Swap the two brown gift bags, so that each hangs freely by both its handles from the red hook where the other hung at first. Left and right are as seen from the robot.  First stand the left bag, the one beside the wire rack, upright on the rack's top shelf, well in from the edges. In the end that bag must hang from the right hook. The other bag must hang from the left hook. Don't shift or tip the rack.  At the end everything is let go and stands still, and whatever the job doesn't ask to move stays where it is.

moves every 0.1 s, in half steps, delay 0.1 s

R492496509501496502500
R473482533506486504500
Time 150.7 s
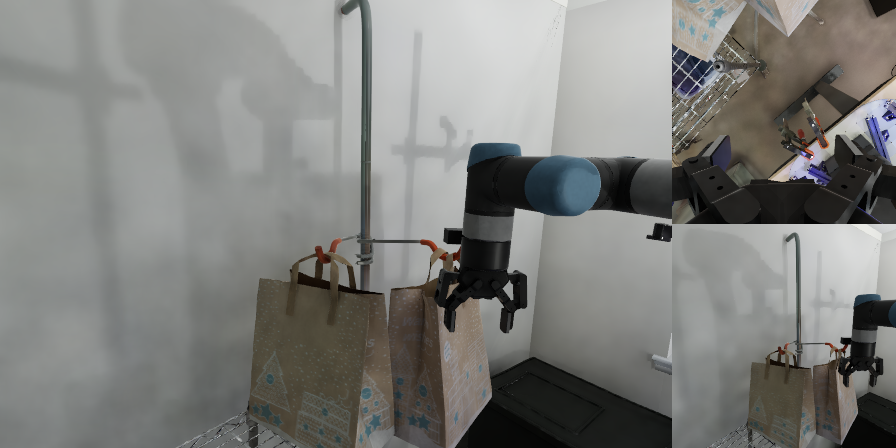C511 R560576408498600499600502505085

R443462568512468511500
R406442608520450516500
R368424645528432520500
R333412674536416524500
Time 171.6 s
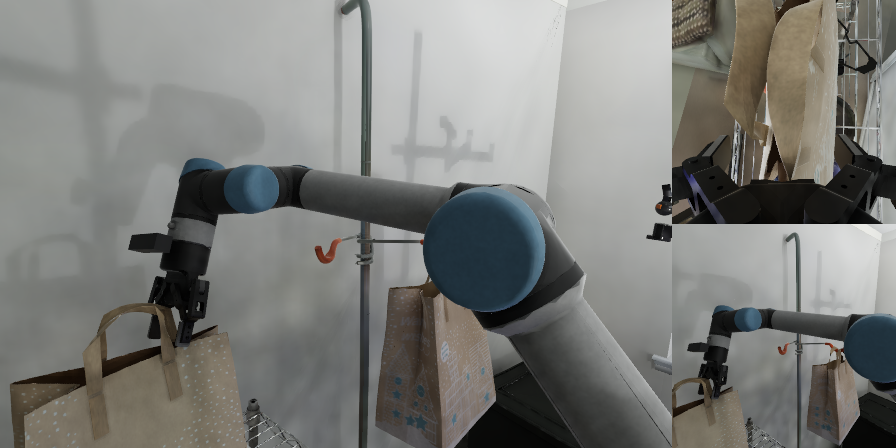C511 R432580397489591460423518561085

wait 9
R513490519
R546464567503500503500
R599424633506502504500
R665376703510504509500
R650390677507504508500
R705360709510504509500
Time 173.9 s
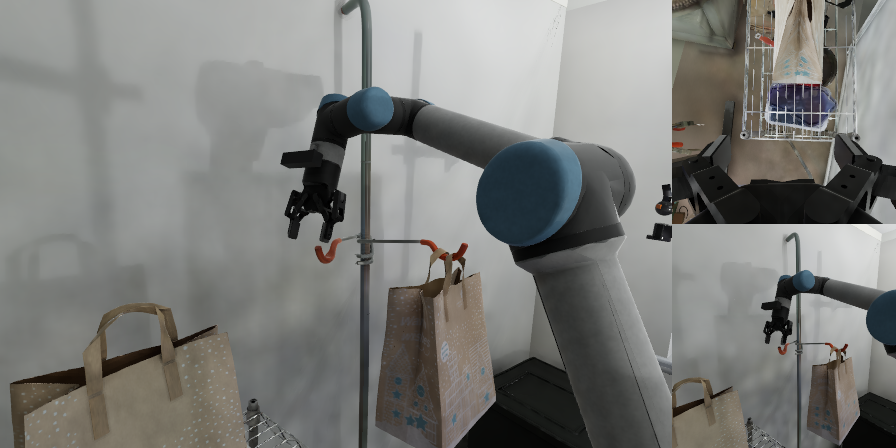C511 R488545448481593468424507564085

R741384561510502505500
R696408542508502504500
R686414529508502504500
R645434516505502502500
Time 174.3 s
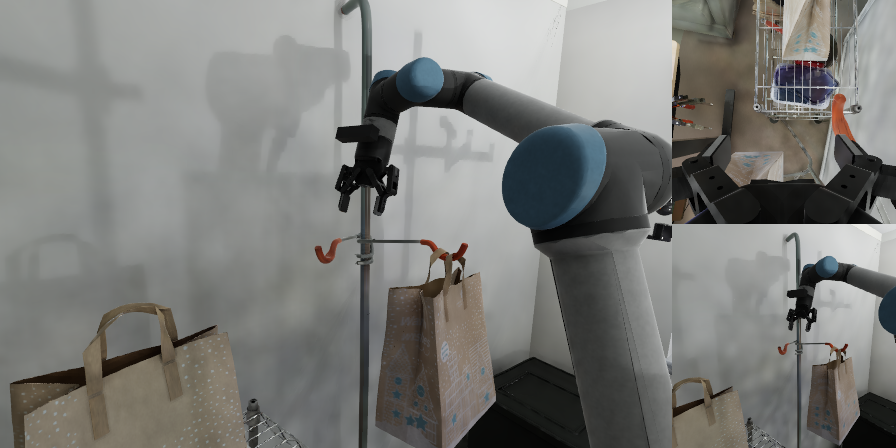C511 R513533456479594472424503565085

R602454507
R566470501
R537482498
R520488497
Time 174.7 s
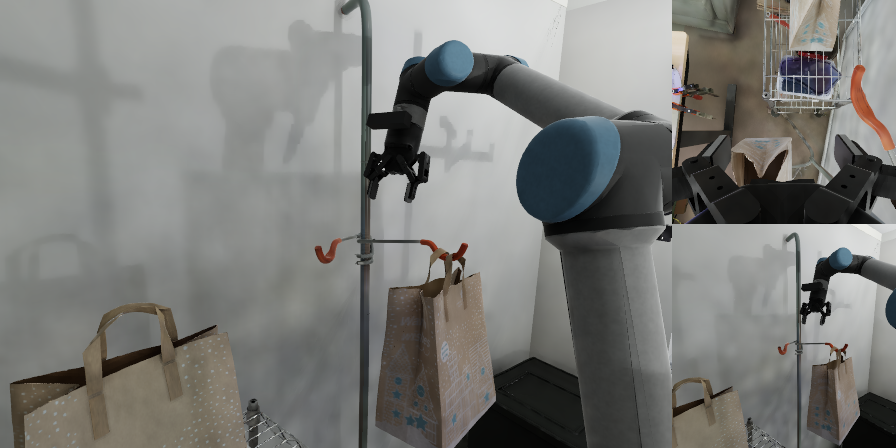C511 R527527458478594473424501565085

R512492498
R508494497
R506496498
R504496499
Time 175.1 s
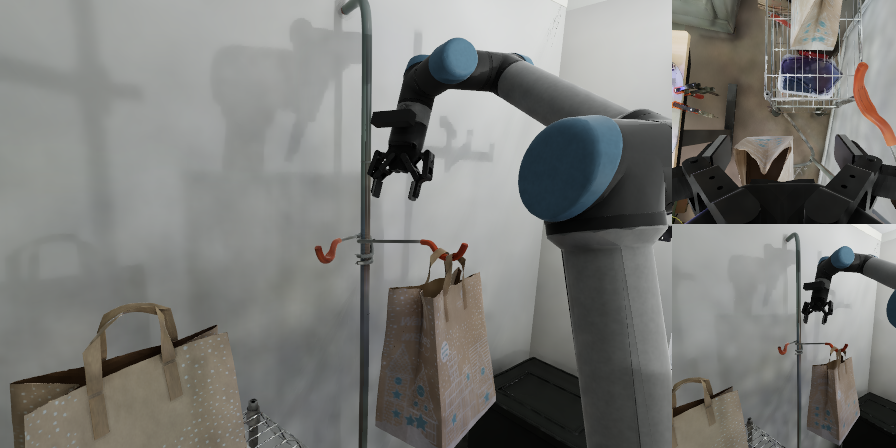C511 R528526458478594473424501565085

hold
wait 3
R521518529
R582558592496500501500
R670612668493500504500
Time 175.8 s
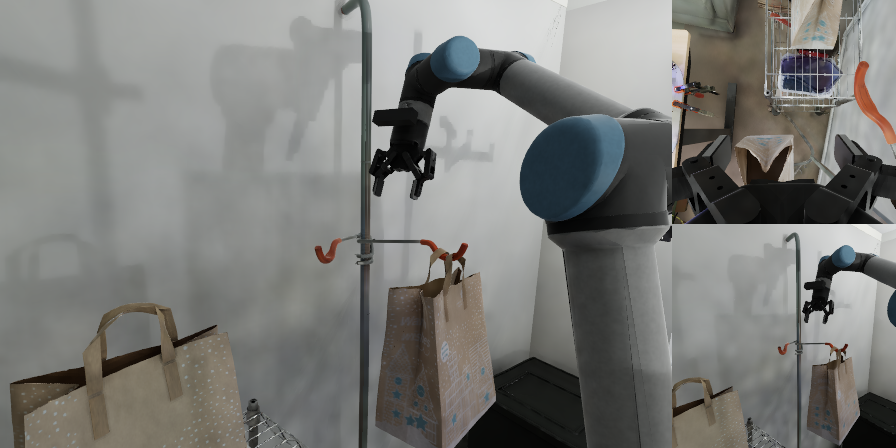C511 R530526458478594474424500566085

R660606657493500504500
R725640687490500508500
R676610638492500507500
R711626641491502510500
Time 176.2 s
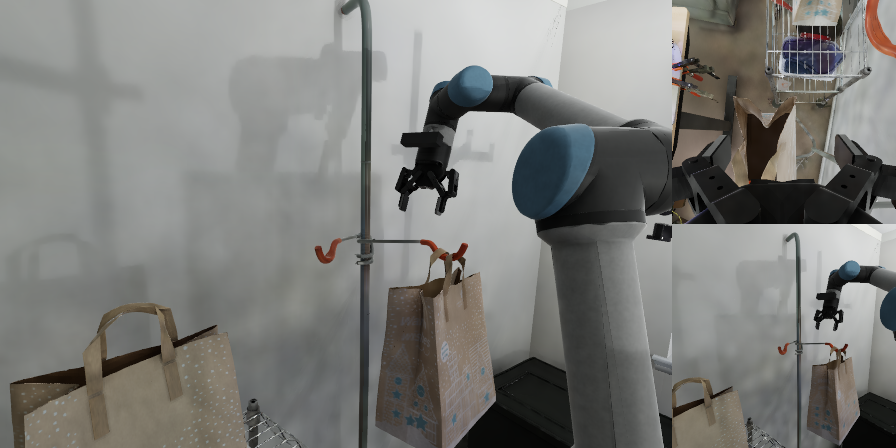C511 R549538477476593471424501566085

R659596600492502507500
R649588584494502506500
R602564556495500504500
R567544536
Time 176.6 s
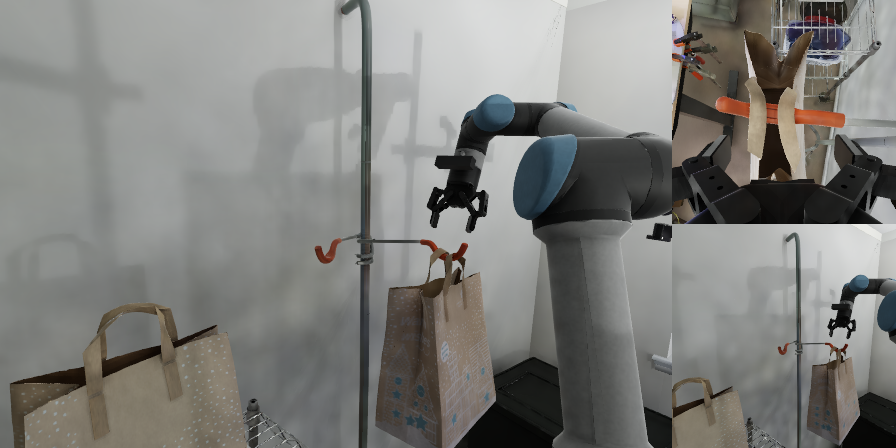C511 R570549490473591469425500566085

R537530521
R519520512
R509514508
R504512505
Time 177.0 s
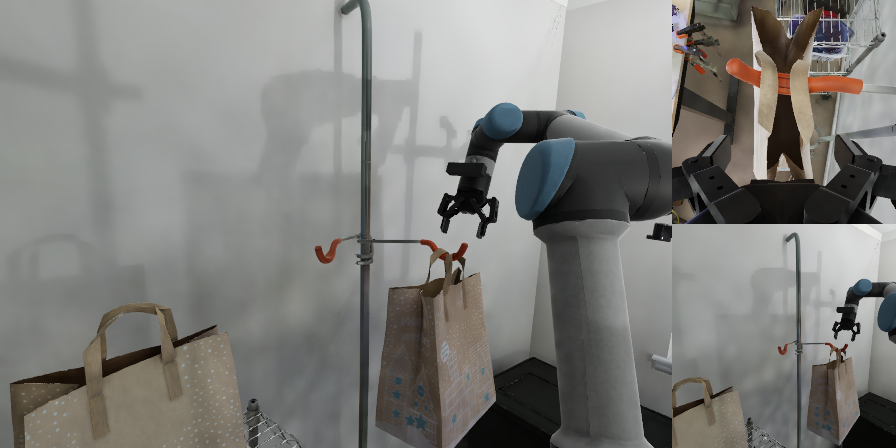C511 R576553493472591468425500566085

R501510504
R499506503
hold
hold
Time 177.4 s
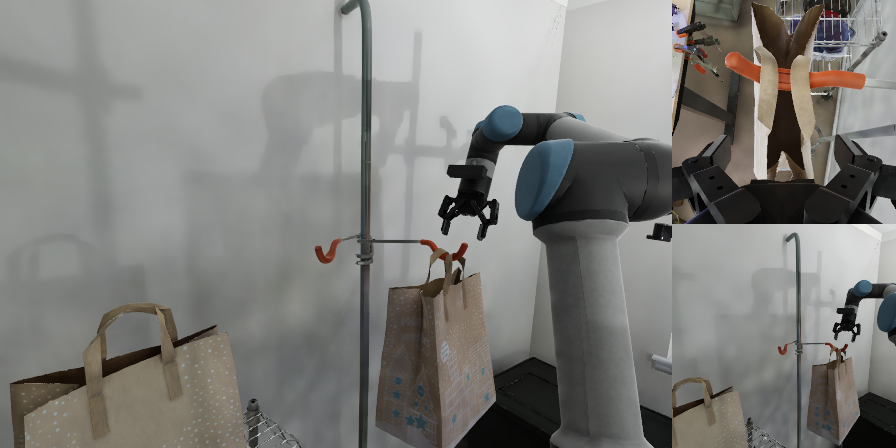C511 R577554494472591468425500566085

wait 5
R500510500
R500522500
R500532500
R500530500
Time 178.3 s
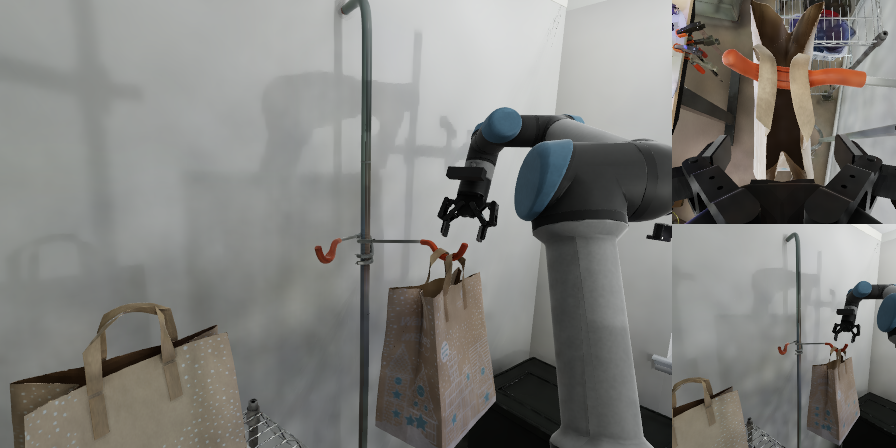C511 R576555494472590467425501566085

R499532498
R499534498
R497538499
R497542499
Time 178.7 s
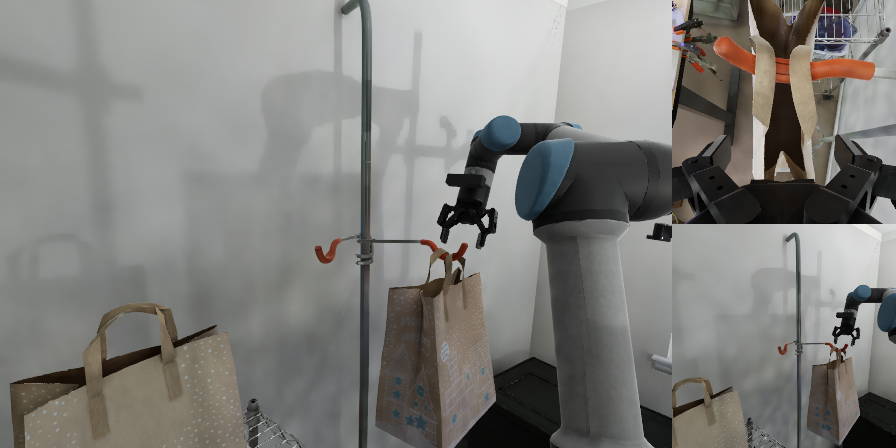C511 R576560494472590467425501566085

R497544499
R497534497
R496534495
R496534493
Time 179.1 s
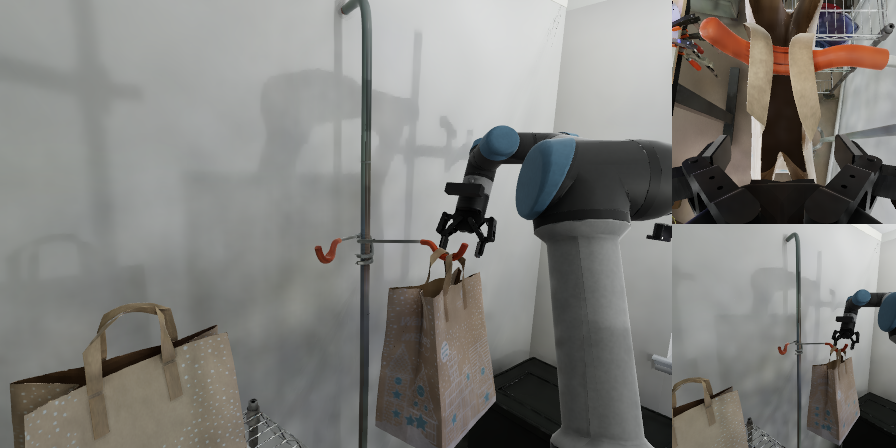C511 R576565494472590467425501566085

R495536491
R493536492
R493534492
R496526493
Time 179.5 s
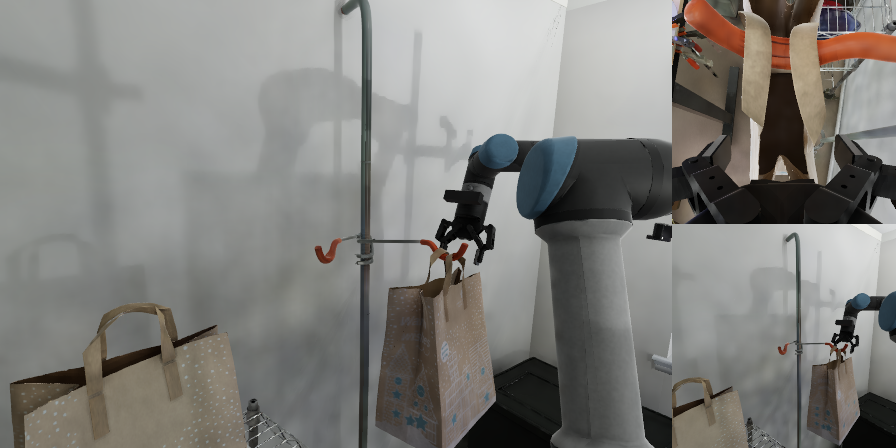C511 R576570494473590467425501566085

R496524493
R493520492
R493520492
R492518490
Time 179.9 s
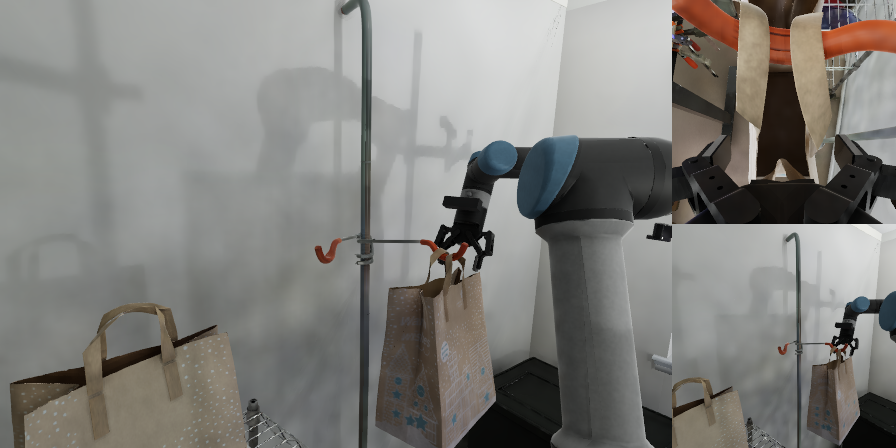C511 R575574493473590467425501566085

R492516490
R493514492
R495514491
R496512493
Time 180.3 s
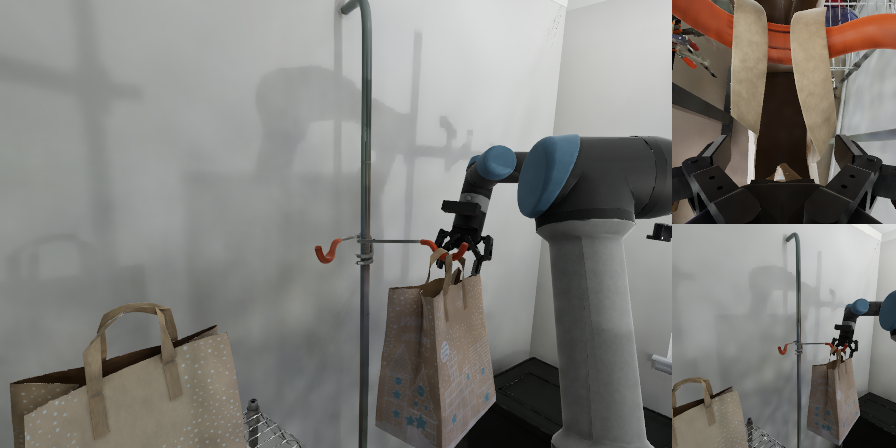C511 R574576492473590467425501566085

R496508493
R496506495
R496506495
R496506495
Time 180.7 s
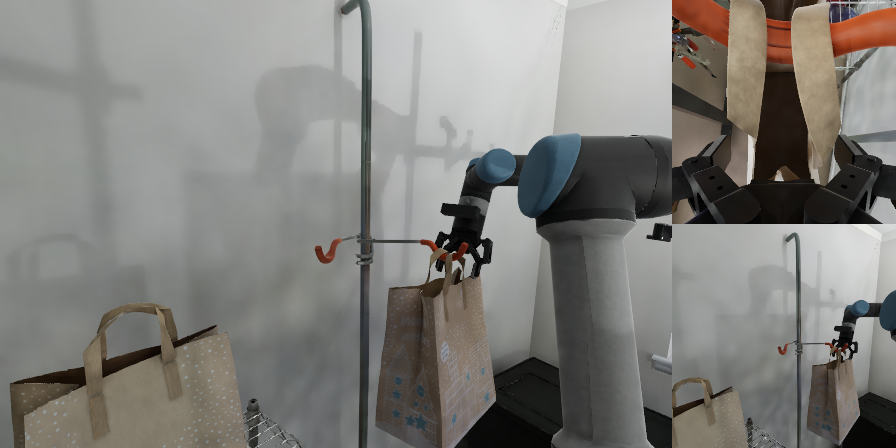C511 R574578492473590467425501566085

R496506495
R496504495
R496504495
R496502495
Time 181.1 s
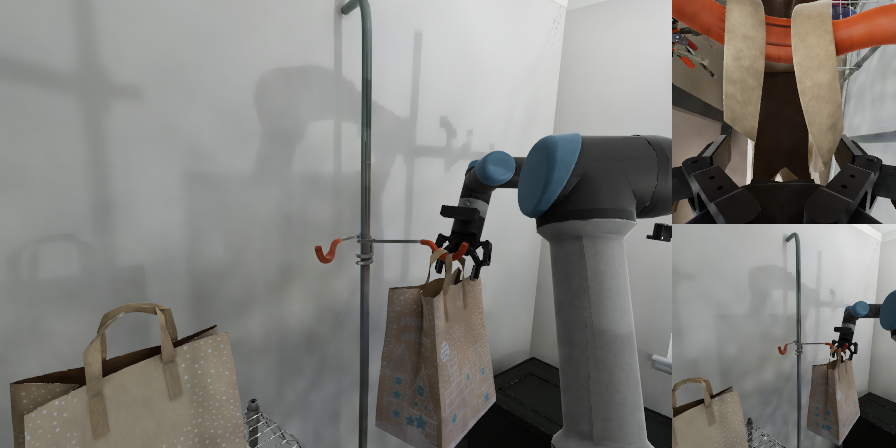C511 R574579492473590467425501566085

R496502495
R496502495
R496504495
R496504495
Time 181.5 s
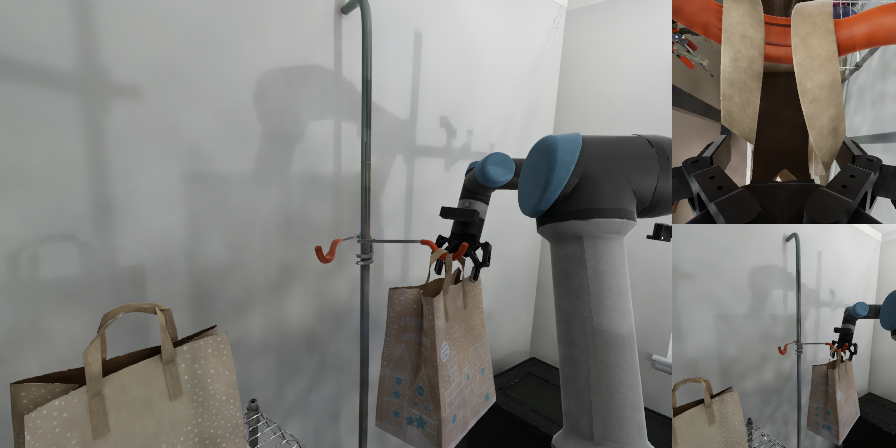C511 R573580491473590467425501566085

R498504494
R498504494
R498502494
R497502497501502502460
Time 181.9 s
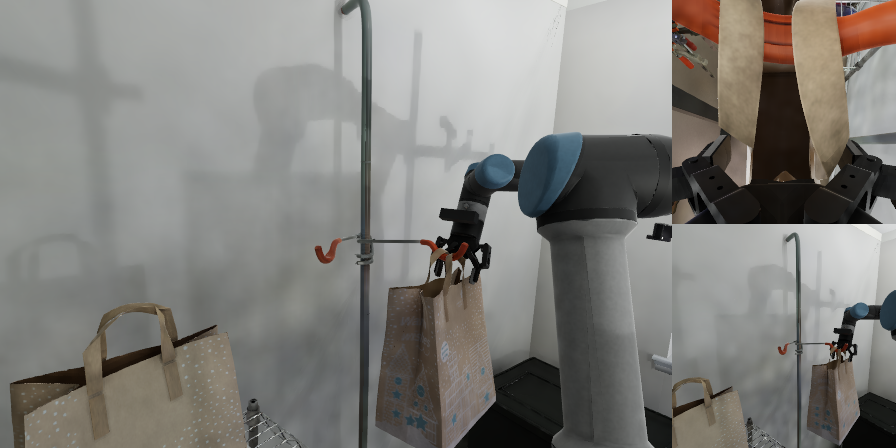C511 R573581491473590467425501566085

R497500497503502501460
R499498498503502501460
R499496498
R499496498500500500460
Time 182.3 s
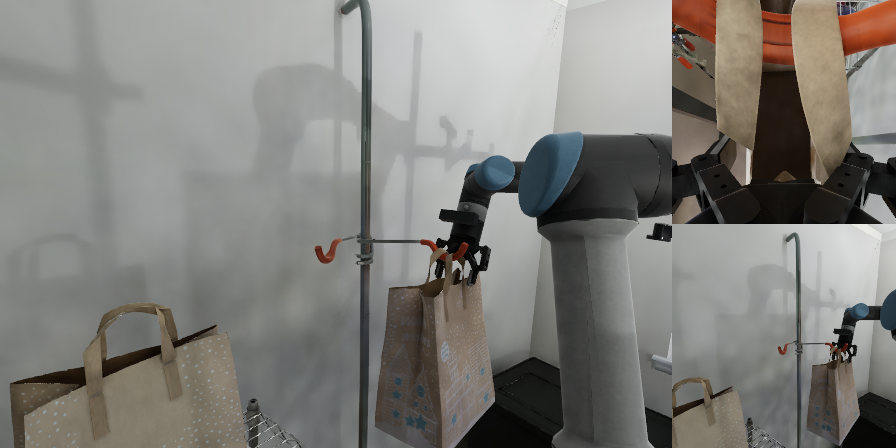C511 R573581491472590468425500566069

R501496497500500500460
R501496497500500500460
R502498499500500500460
R500498500500500500460
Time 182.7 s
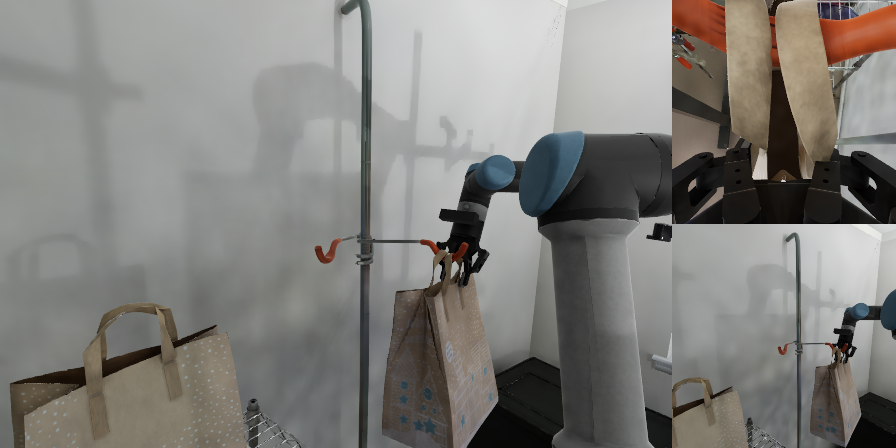C511 R572581490472591468425500566035

R500500500500500500471
R500500500500500500484
R500502500500500500489
R500502500500500500489
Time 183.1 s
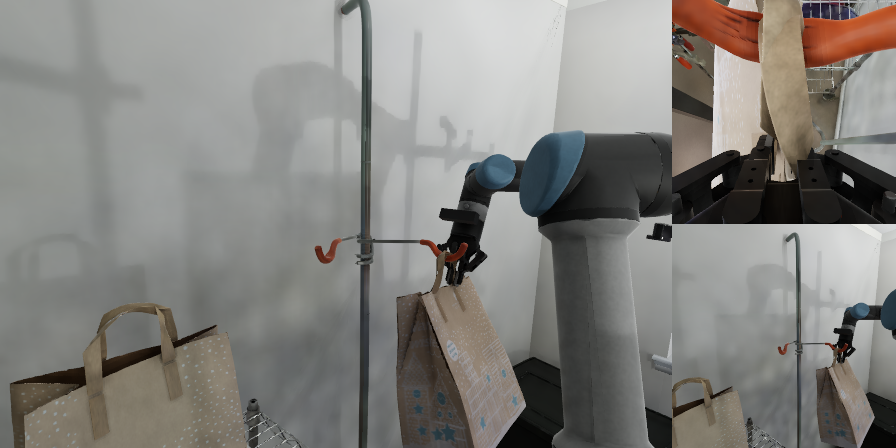C511 R573581490472591468425500566011

R500502500500500500489
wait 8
R502488499
R502476499
R502470499
R505460496
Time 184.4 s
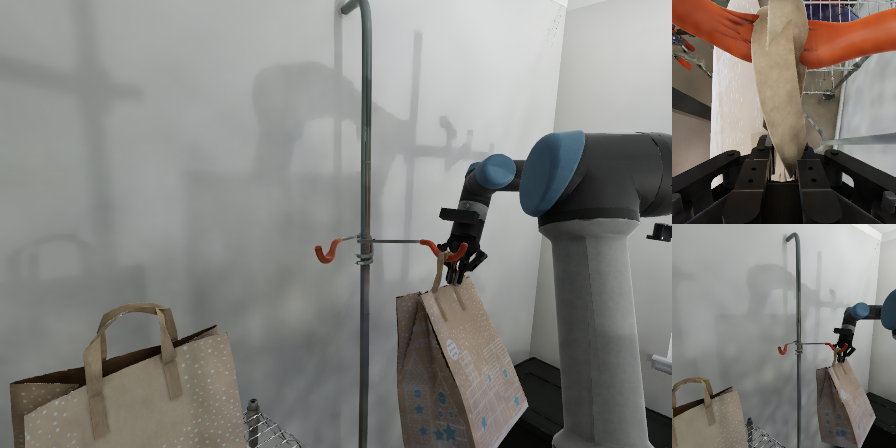C511 R573580490472590468425500566010

R510456492
R512456492
R517456488
R519458483
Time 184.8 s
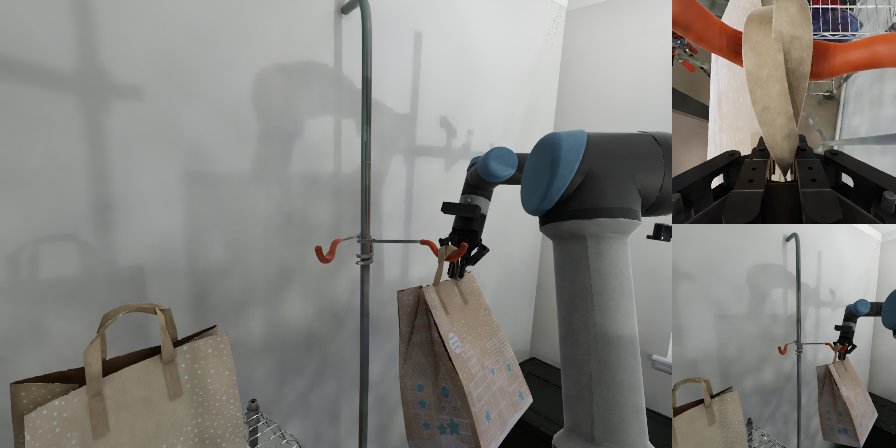C511 R573576489472590468425500566010

R523460481
R526466476
R529470473
R530474471
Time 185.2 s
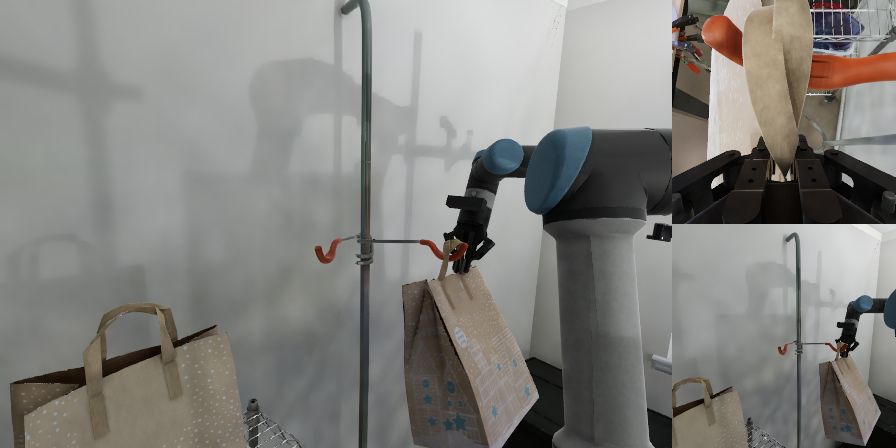C511 R576572487472590468425500566010

R531480468
R531484466
R529488467
R528490469
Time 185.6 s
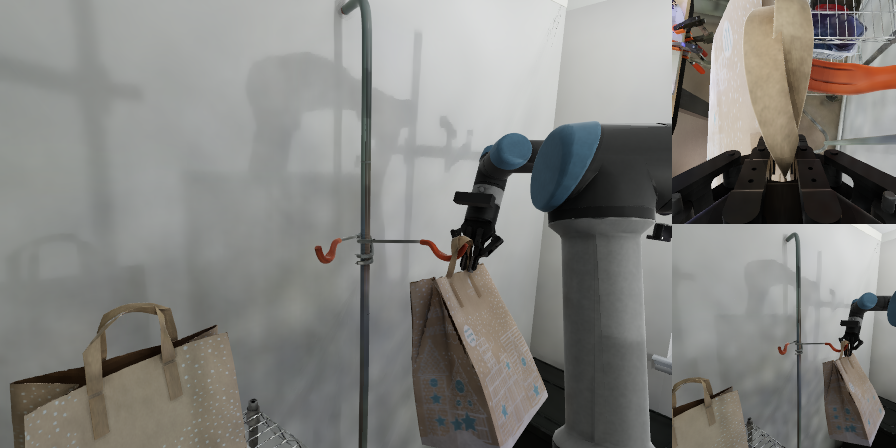C511 R579569483472590468425500566010

R524492473
R523494475
R521496476
R518496479
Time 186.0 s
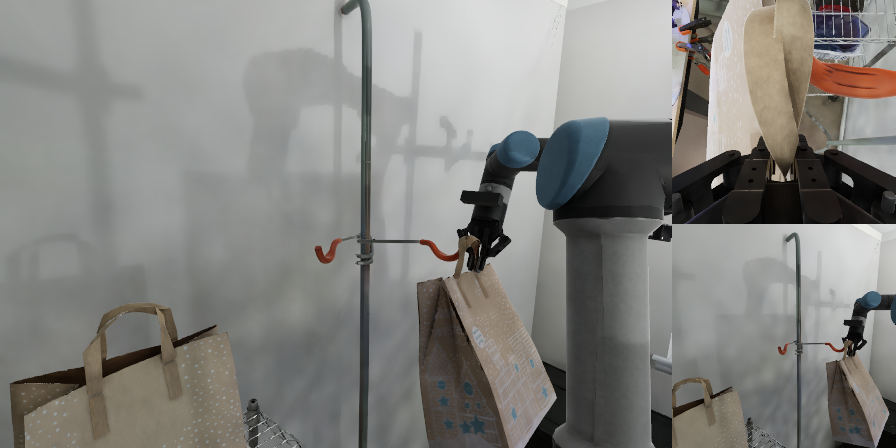C511 R582569480472591468425500566010

R516496480
R515496482
R512496485
R511498488
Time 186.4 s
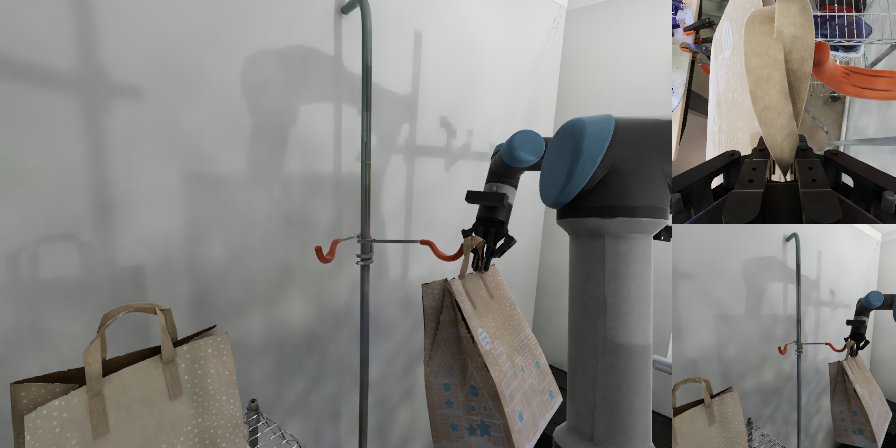C511 R584568478472591468425500566010

R511498488
R511498488
R511498488
R509498489
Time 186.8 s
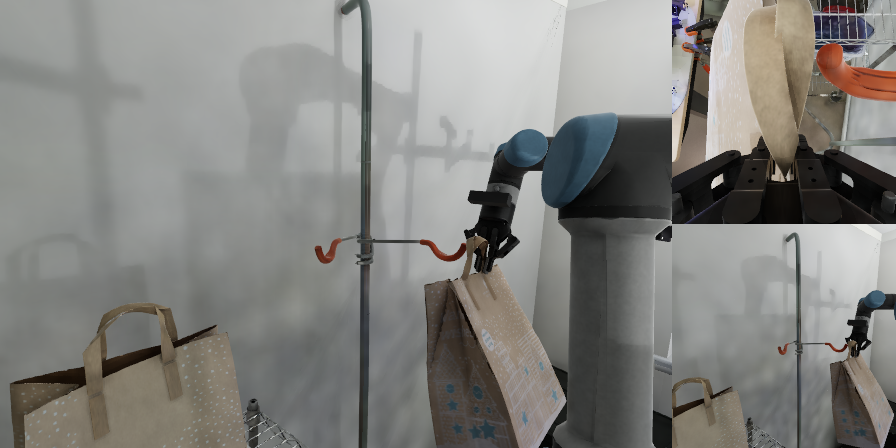C511 R585568477472591468425500566010

R509498490
R508498491
R508498491
R506498492
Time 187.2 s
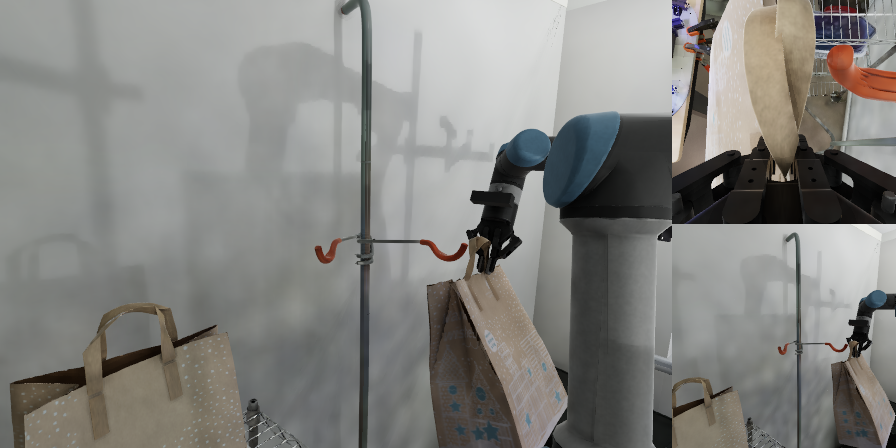C511 R586568476472591468425500566010

R506498492
R506498492
R506498492
R508498491
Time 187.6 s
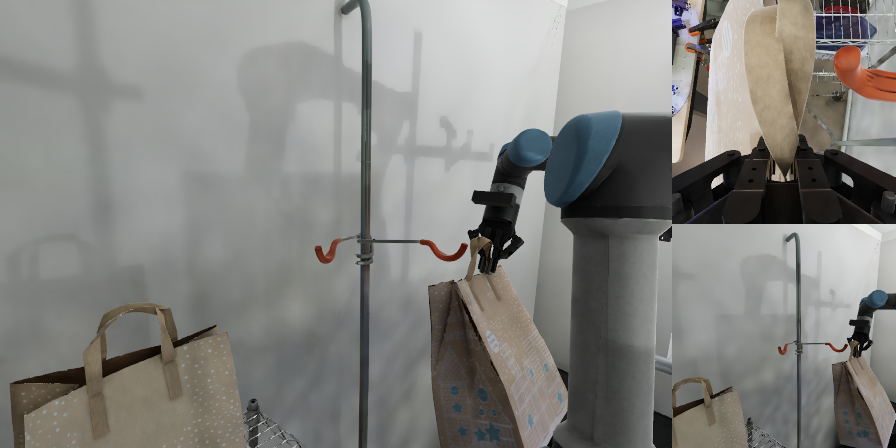C511 R587568475472591468425500566010

R508498491
R508498493
R508498493
R504498494
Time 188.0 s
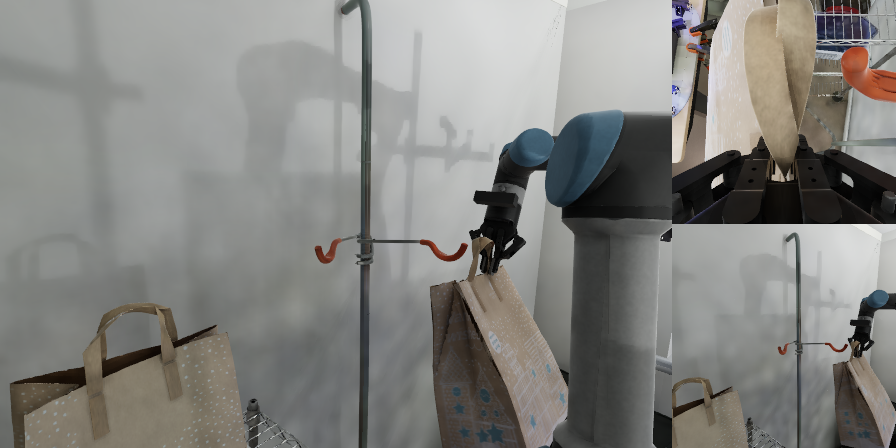C511 R588568474472591468425500566010

R504498494
R503498497
R501498497
hold
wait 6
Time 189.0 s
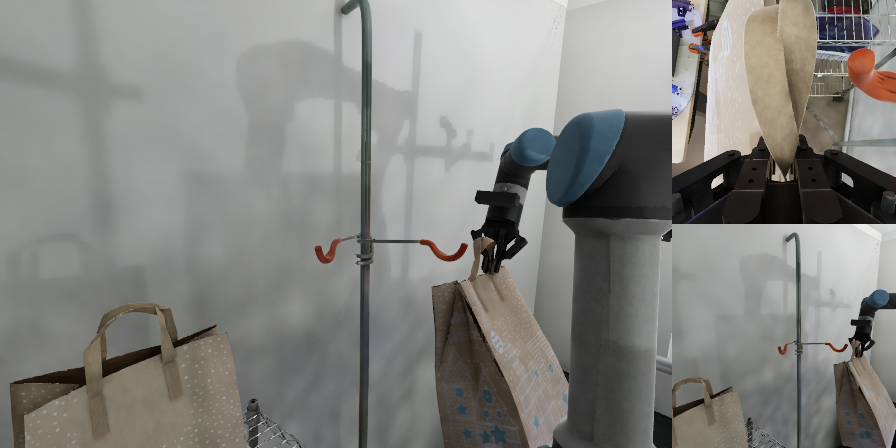C511 R588568473472590468425500566010

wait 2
R496496493503506501490
R483486474513520506490
R463474447524540513490
R444468422535556522490
R431468405542566530490
R428474402541566533490
